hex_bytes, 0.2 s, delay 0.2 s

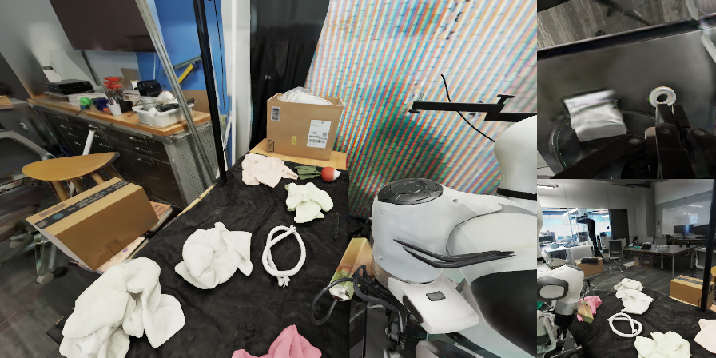R 291 460 112, 29 93 -23, 64 -1 77, 0. Camera 481, 2 57 82, 100 -3 0

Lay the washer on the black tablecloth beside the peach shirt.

8007FD805800800800FFF
